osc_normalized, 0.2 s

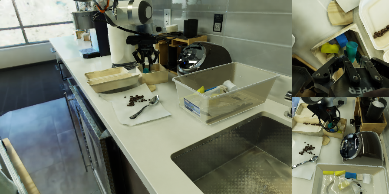R 735 230 64, 1 0 -100, -50 87 0, 28. Camera 79 -440 377, 61 65 -45, 70 -71 -6

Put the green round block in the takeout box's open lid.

[-0.002, 0.035, 0.124, 0.000, 0.000, 0.000, 1.00]
